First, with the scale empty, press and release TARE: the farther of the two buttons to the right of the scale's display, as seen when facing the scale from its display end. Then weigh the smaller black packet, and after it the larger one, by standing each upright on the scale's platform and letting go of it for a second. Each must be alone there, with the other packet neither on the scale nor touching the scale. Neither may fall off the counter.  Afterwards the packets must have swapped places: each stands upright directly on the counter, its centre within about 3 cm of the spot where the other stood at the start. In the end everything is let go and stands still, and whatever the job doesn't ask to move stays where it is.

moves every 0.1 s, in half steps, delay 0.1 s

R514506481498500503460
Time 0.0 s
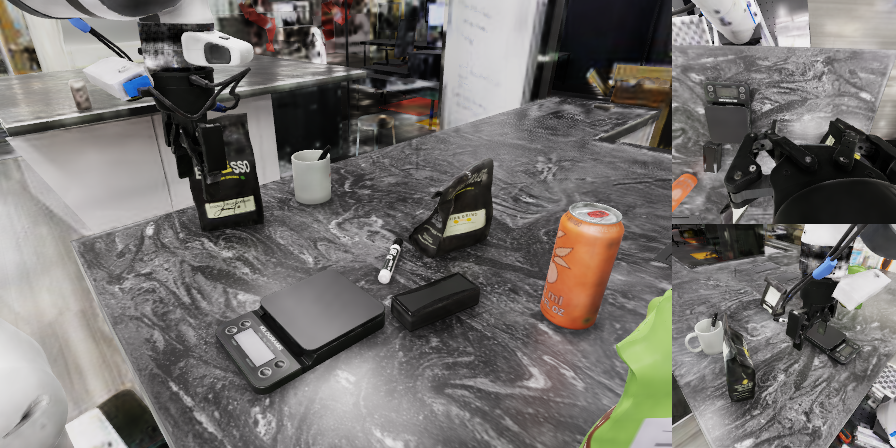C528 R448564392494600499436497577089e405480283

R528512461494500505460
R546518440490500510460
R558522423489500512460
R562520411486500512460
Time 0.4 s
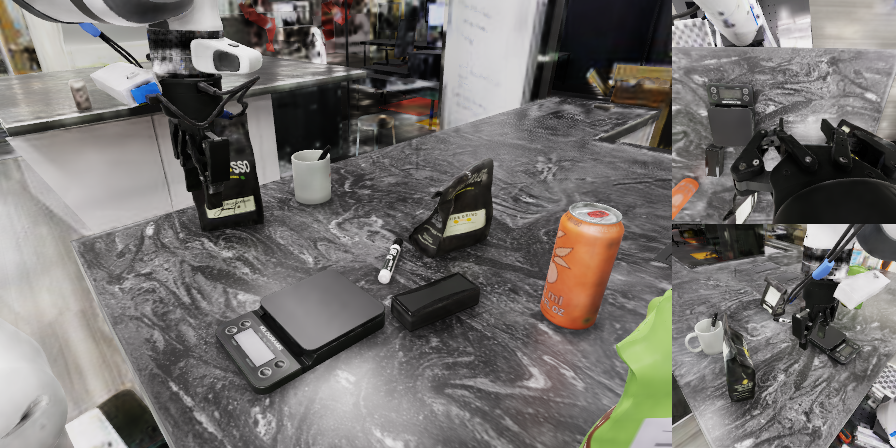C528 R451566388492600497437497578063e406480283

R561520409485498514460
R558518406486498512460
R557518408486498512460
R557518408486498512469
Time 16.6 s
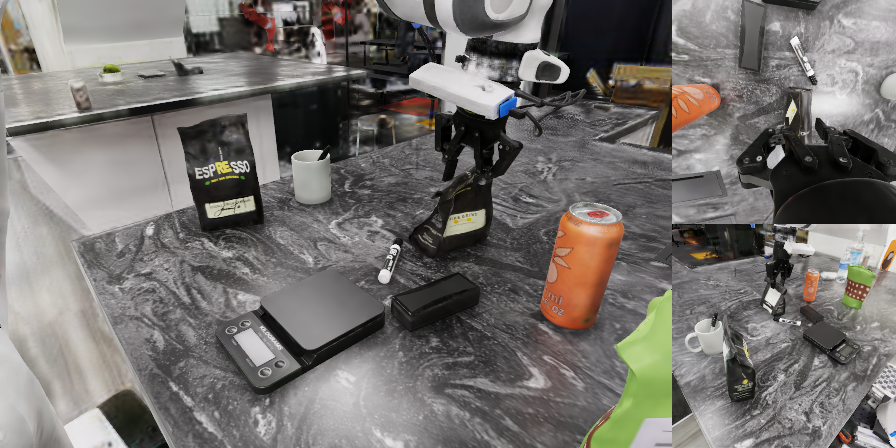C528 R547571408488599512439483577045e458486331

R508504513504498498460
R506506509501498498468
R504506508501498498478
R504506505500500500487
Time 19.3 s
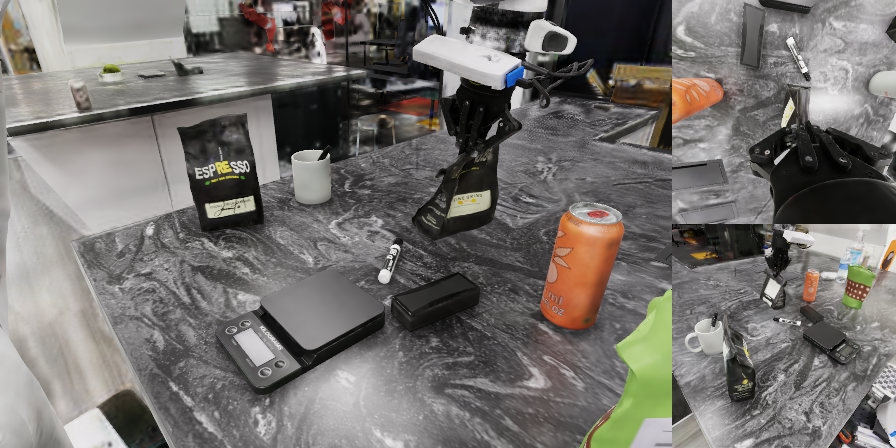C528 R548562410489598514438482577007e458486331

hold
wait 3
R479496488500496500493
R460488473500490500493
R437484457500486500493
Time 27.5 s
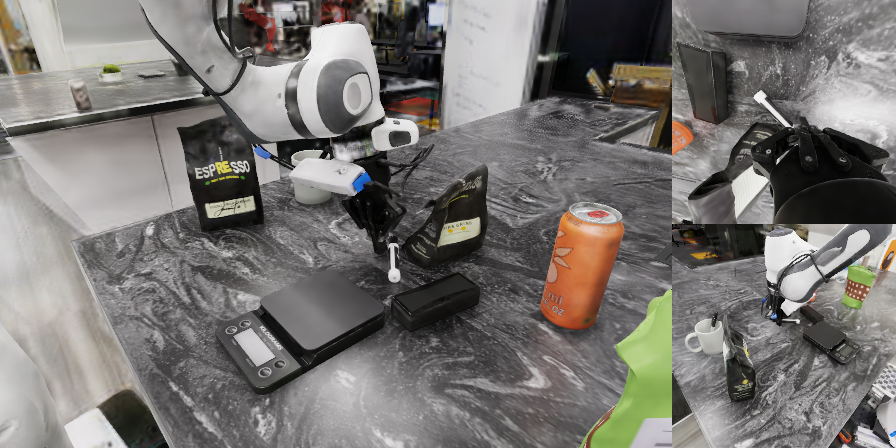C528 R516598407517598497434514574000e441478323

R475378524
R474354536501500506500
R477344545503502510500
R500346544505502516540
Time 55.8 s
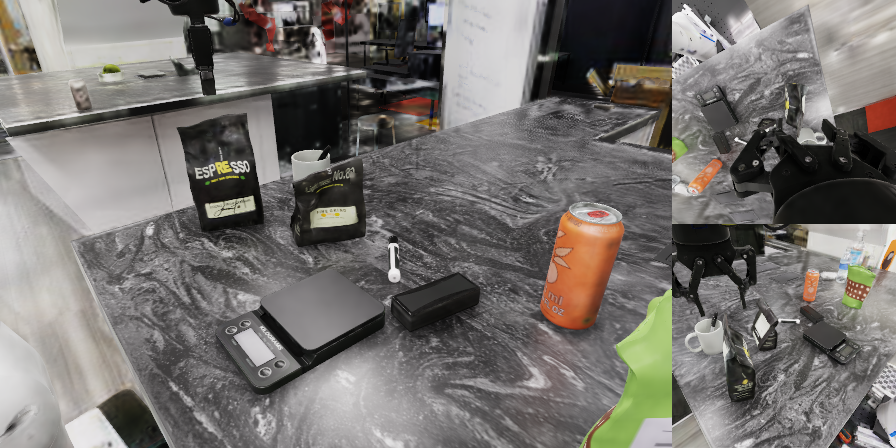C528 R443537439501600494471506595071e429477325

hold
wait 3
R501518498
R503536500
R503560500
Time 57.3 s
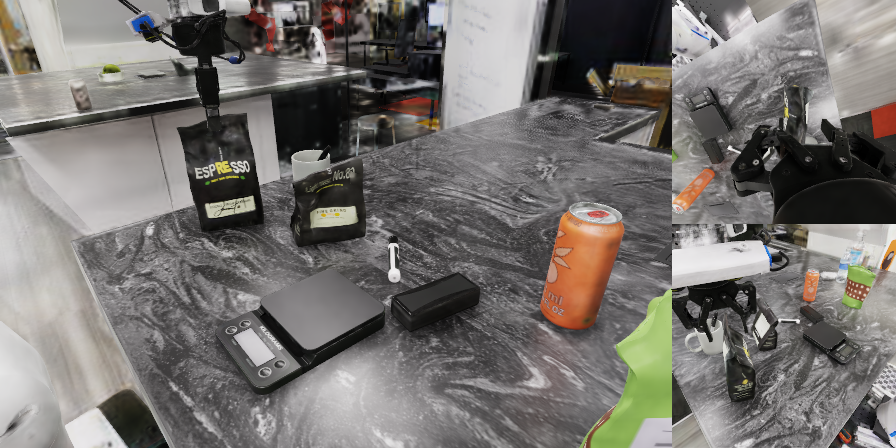C528 R443553439500600492470508595064e430477326

R506512502507498497460
R506512502507498497460
R506512502507498497460
R504510498504498498469
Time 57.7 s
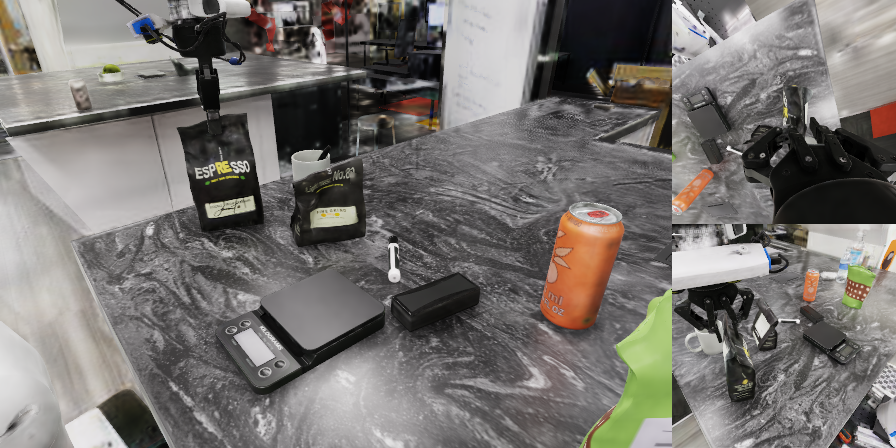C528 R443554440500600493470507595027e430477326

R505504494503498500478
R502500494501498498486
R501500496501500498487
R500500497500500500487
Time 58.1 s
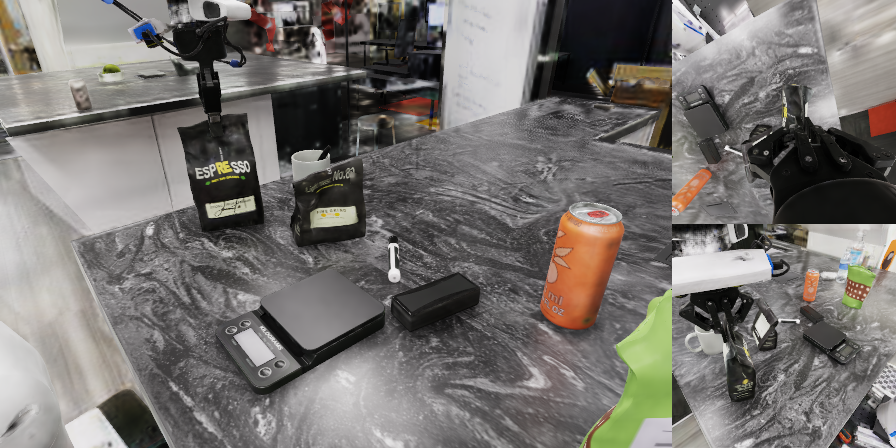C528 R444554440501600494469506595012e429477325

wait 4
R498488499
R498474499
R498452499
R498428499
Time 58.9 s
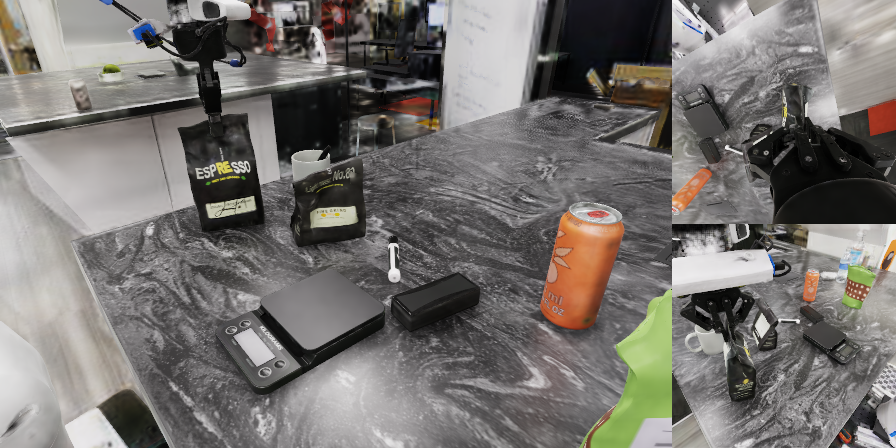C528 R444554439502600495469506595013e428477324

R497430500
R496442502
R495460504
R493474503
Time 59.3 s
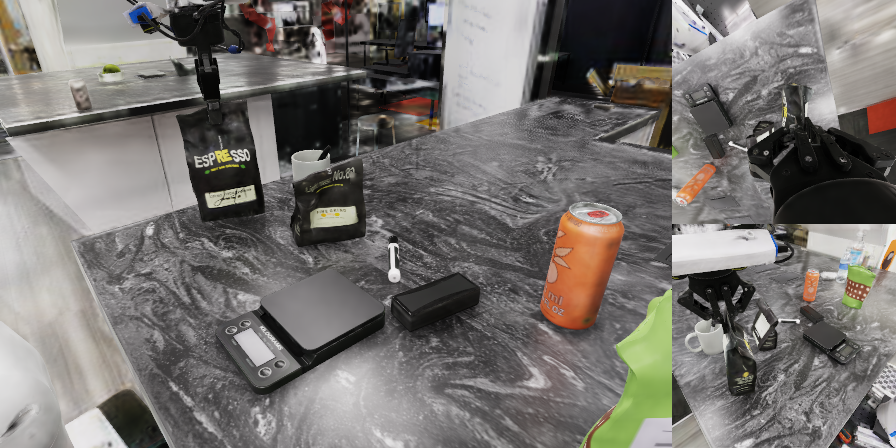C528 R444548439502600495470505595012e428477324

R493478503
R493478503
R494480505
R494486508
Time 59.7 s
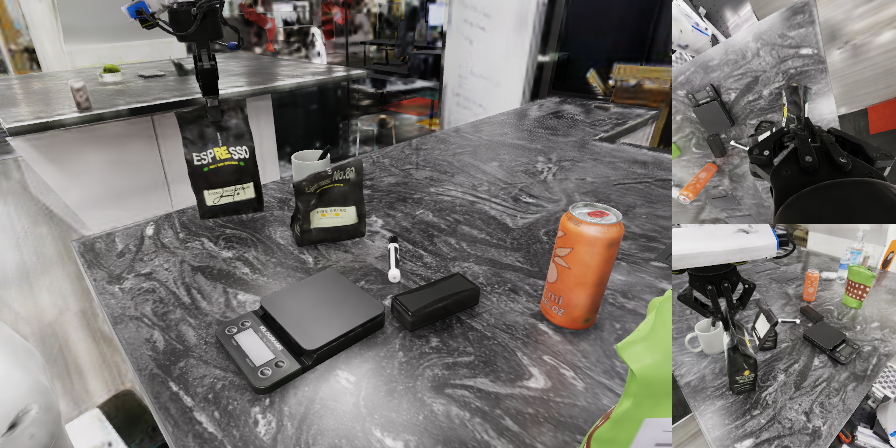C528 R444547438502600494470506595012e428477324

R497494508
R497502508
R499506504
R499504502
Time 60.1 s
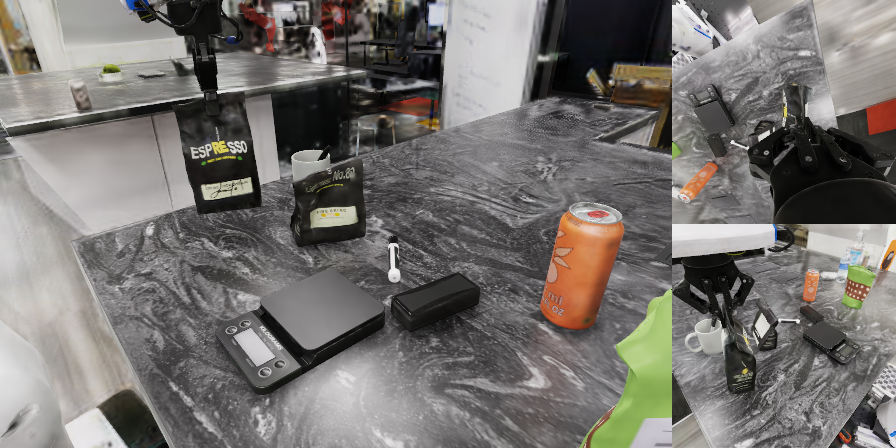C528 R444545439501600494469506595012e428477324

hold
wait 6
R508502476501504498490
R514506453
R523510428501508498490
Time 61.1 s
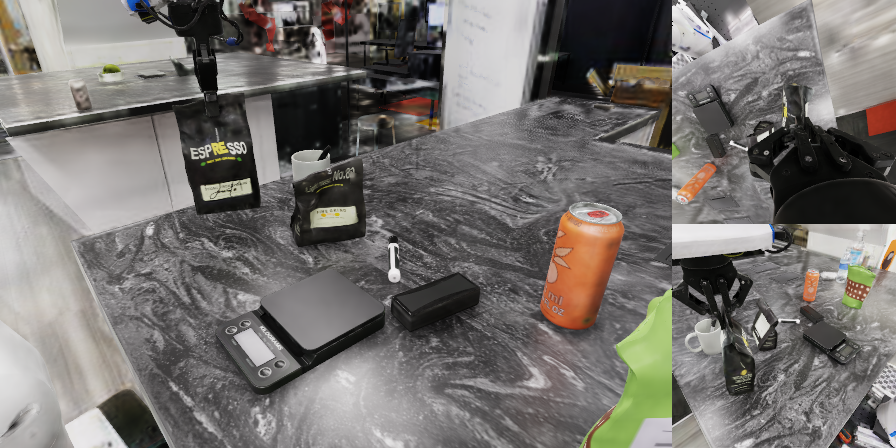C528 R443545439500600494469506595012e428477324

R534514406501510498490
R541514396501512498490
R543516393502512497490
R543514393502510497490
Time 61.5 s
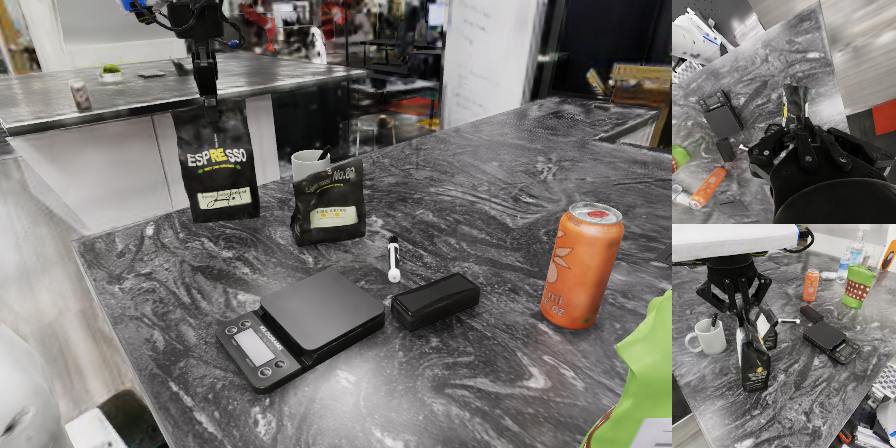C528 R446546429499600492474507596012e424476317

R542514392505510496490
R542512395505510496490
R544508396505510496490
R547504398505512496490
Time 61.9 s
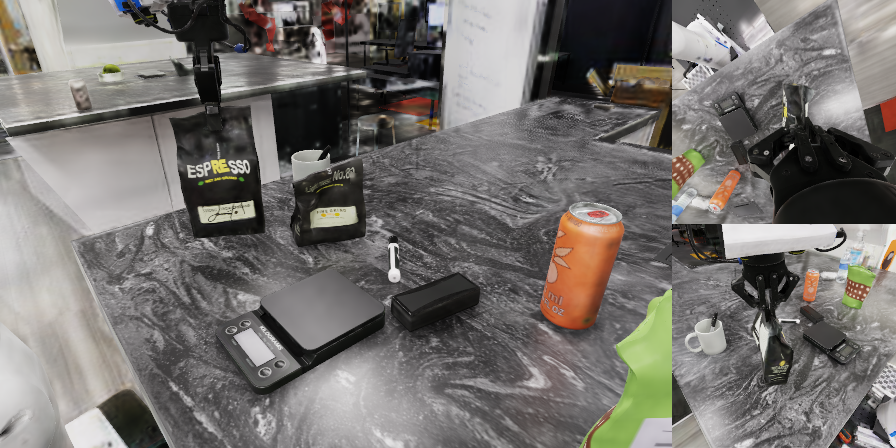C528 R451546416499600492479508597012e418475307

R547502398504512498490
R550496400504510498490
R552490402503510500490
R557486408503510500490
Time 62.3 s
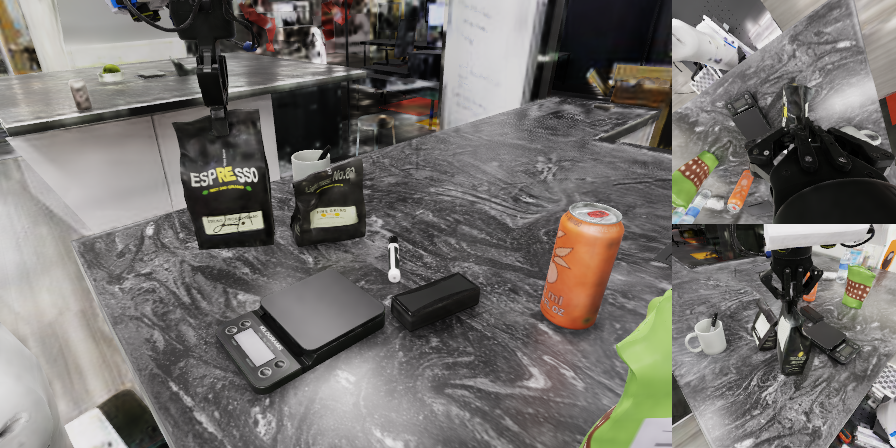C528 R457544403500600493484507598012e412476298

R561484413503510500490
R566488417503510500490
R570490420501510498490
R575496421500510497490
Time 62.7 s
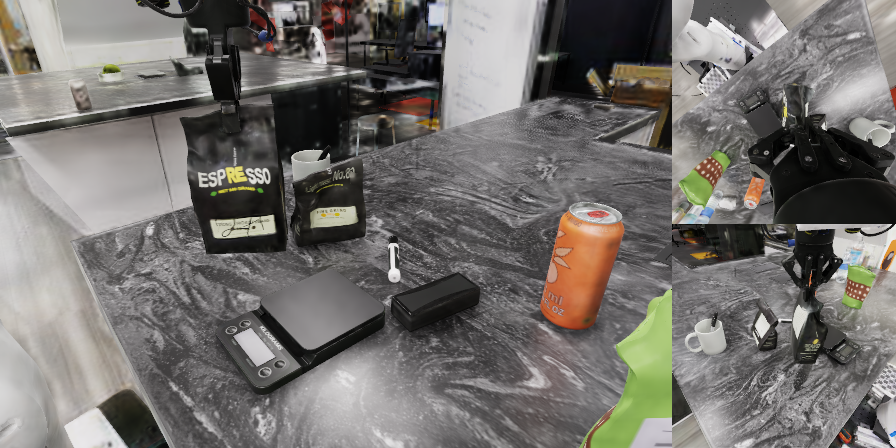C528 R464540392499600494489506599012e408477292

R579500419500510497490
R580504417498510496490
R580506417498510496490
R580510417498510496490
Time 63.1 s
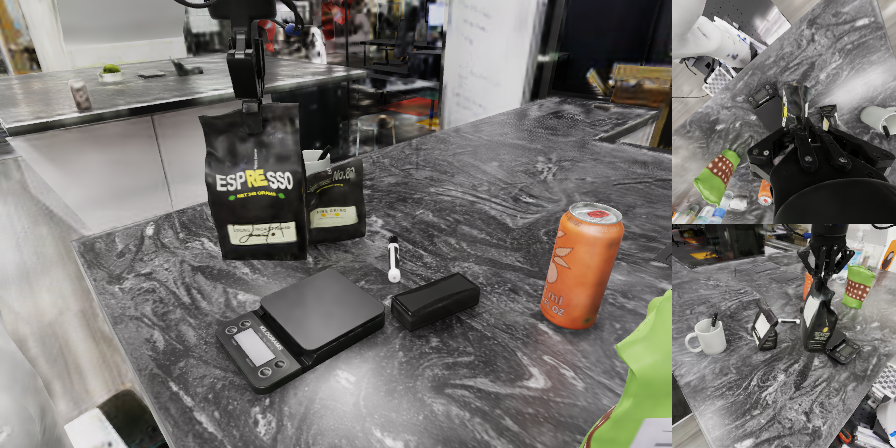C528 R474538383497600495494505600012e406478290

R578512416498510496490
R573518420498510496490
R566522427498510496490
R556524437498508496490
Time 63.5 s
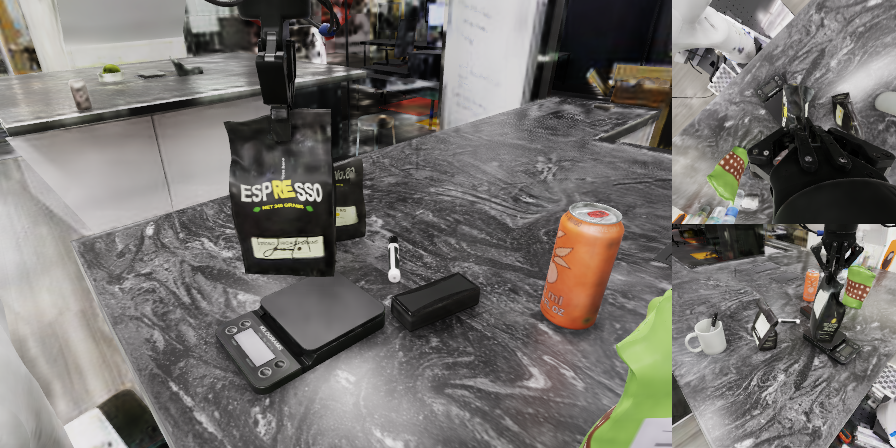C528 R484538373497600495500505600013e406478289

R545530451496504495490
R537534463497502493490
R531536471497502493490
R529536477500500493490
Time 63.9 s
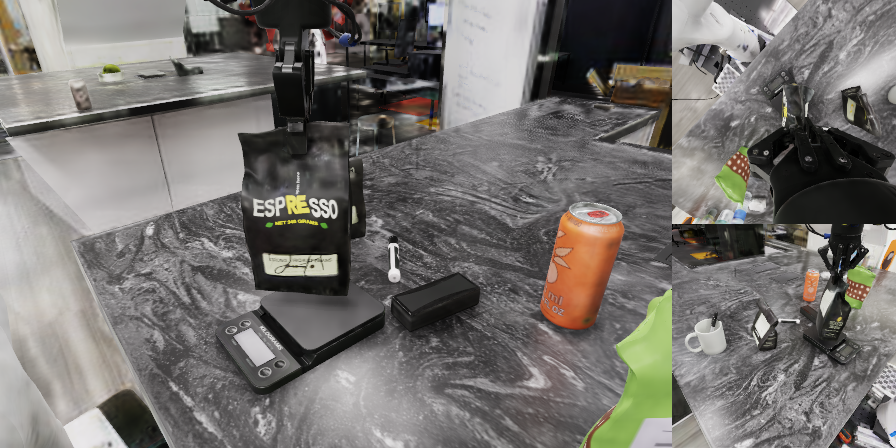C528 R488540367496600494503506600013e406479289

R530532480500500493490
R529532481501500491490
R526532484501500491490
R525534486501500491490
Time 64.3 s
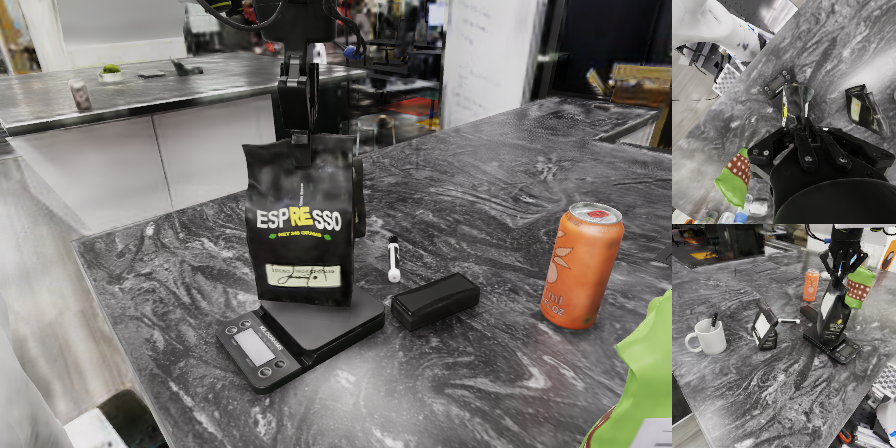C528 R489543366495600494504506600012e406479289

R522530486501498491490
R522524486500498493540
R521518485500498493540
R522514486501500491540
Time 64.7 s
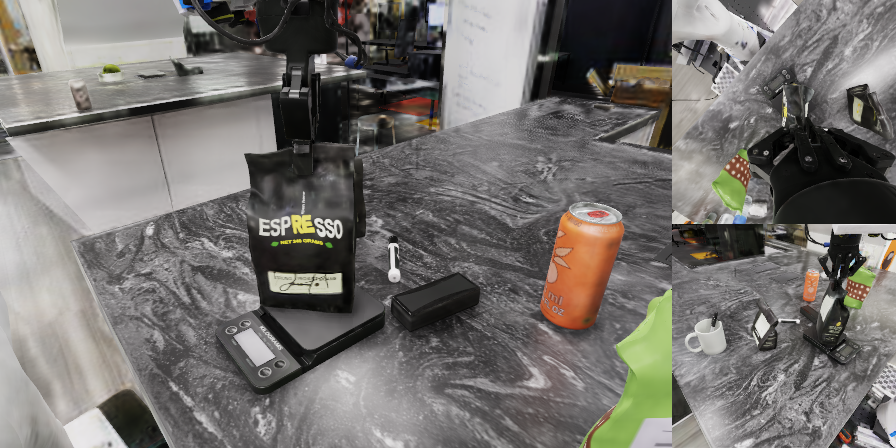C528 R489545366495600494504506600017e405479289

R522514486500500493540
R522518486500500493540
R517520487499500494533
R510518490500498497524
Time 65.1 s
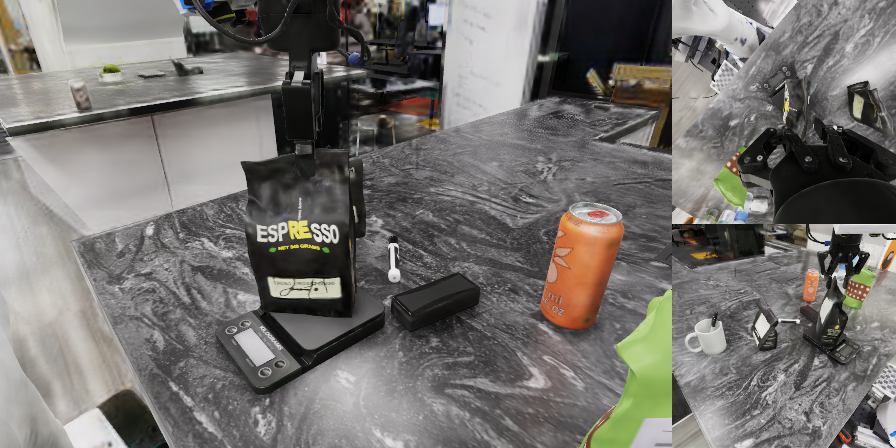C528 R491545365498600494504506600051e405479288

R504512495501498498516
R501504498500500500506
hold
R499496502
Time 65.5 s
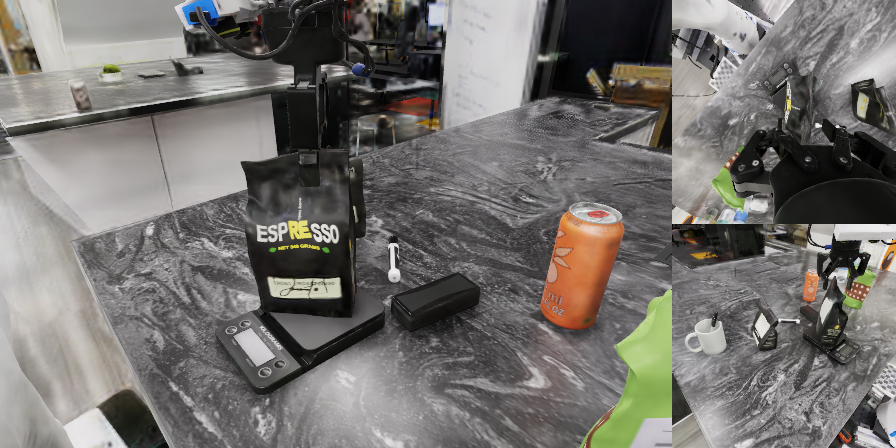C528 R492547364499600494504506600071e404479288

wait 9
R488498506500504500500
R476498510500508500500
R470498510500510500500
R467498511500510500500
R470500508500508503460
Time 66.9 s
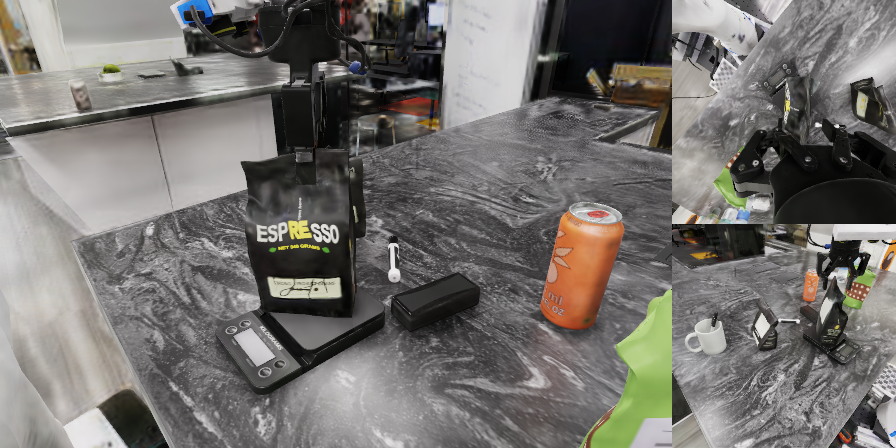C528 R491547365500600494506506600071e404479288

R475502504500506503460
R479504502502504504460
R480504500502504504460
R480504500502504504460
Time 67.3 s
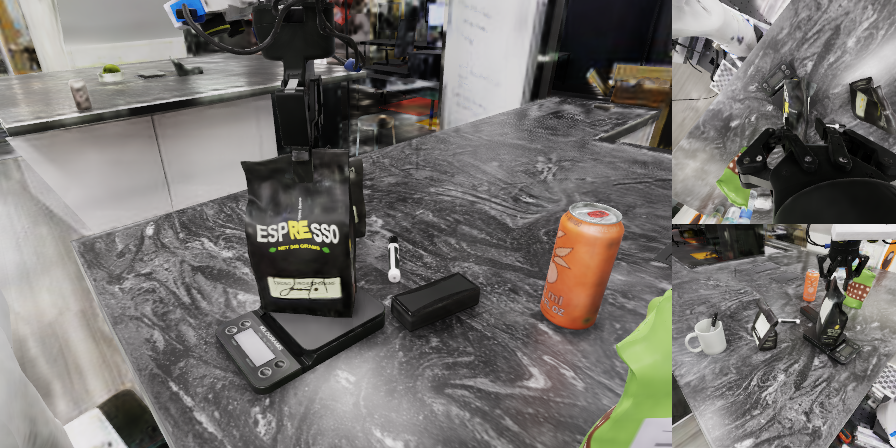C528 R490547366501600494507506600045e403479288

R480504500502504504460
R483504500500502503469
R487504501500502503478
R490504500499500502486
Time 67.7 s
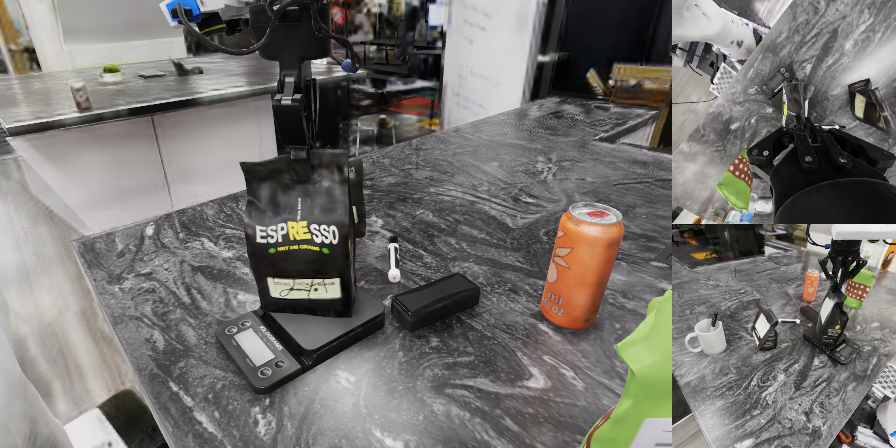C528 R489547366499600494509506599014e403480288

R493504500499500502487
R496504499500500500488
R497504500500500500488
hold
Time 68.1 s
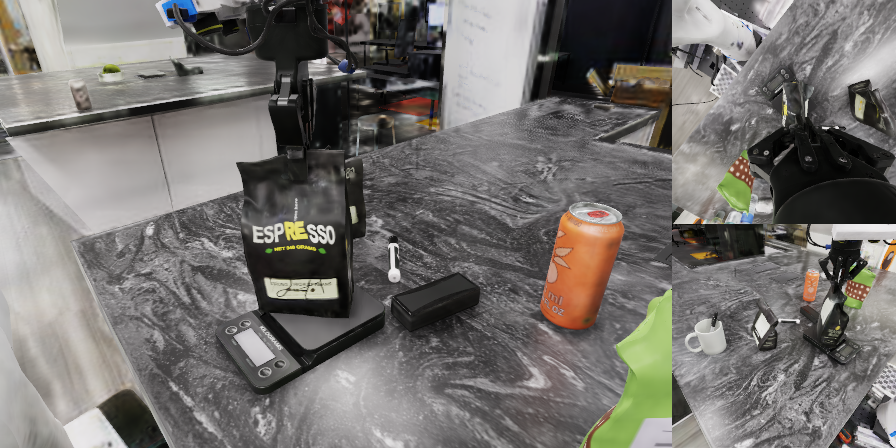C528 R488547366499600494509506599012e402480287

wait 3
R500490500
R500478500
R500454500
R500432500
R505432504
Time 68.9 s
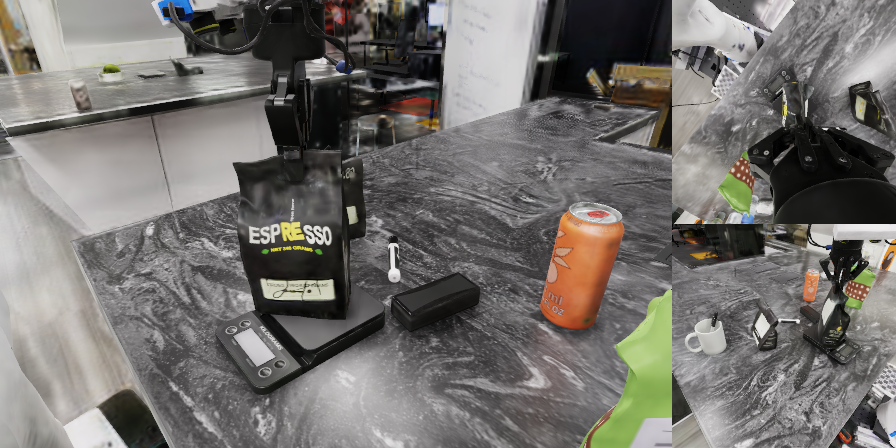C528 R487546365498600494509507599012e402480287

R511438508
R513452509
R513464509
R514468508
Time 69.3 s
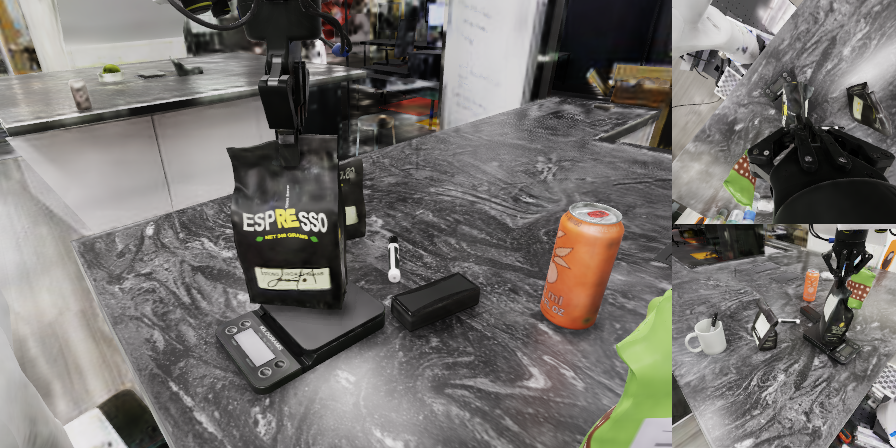C528 R486542365498600494509507599012e402480287

R514468508
R513472507
R511480505
R510490503
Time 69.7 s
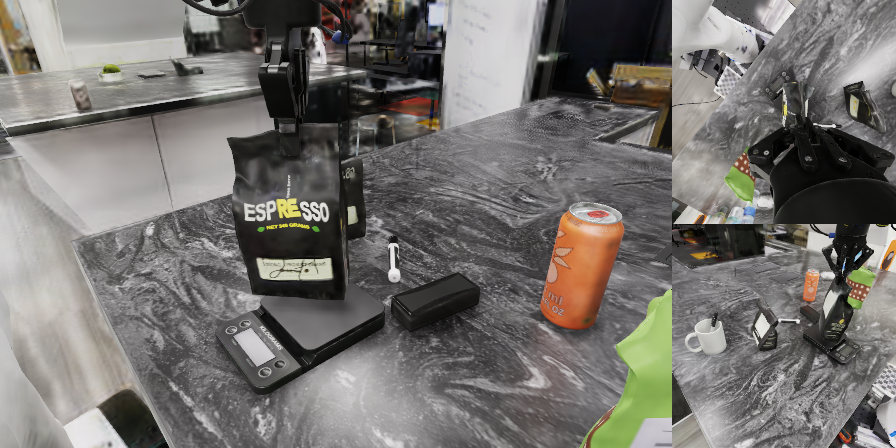C528 R487539366499600495509506599012e402480287

R507498500
R507504497
R504504495
R504502495
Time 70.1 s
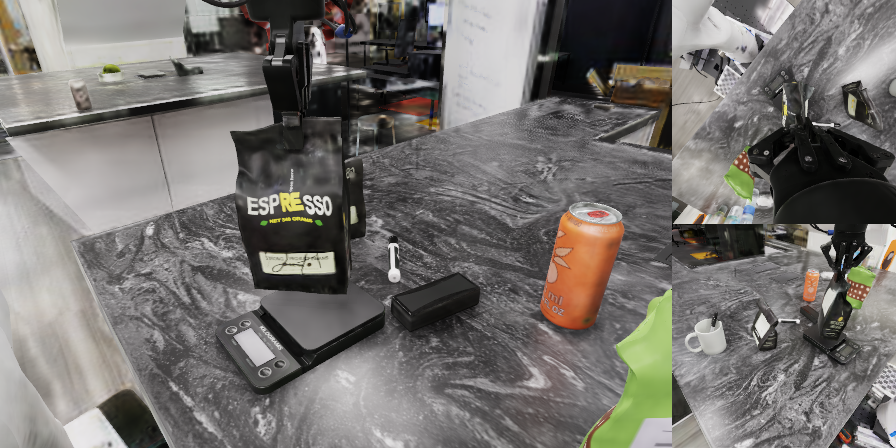C528 R488538366499600494509506599012e403479288

R501500496
R501498496
hold
hold
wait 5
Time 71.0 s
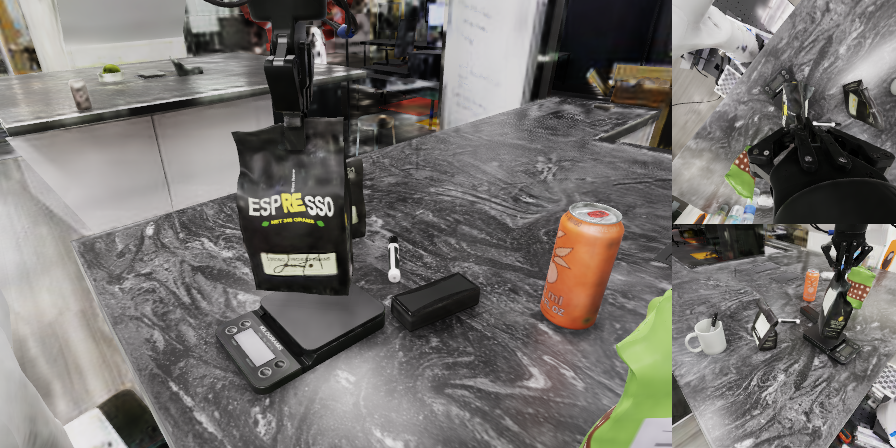C528 R488538366499600494509506599012e403479288

hold
R498504499
R498504499
R517506515500496500490
R535506530500494500490
R558506550500490500490
R578506566502486501490
R591504579502484501490
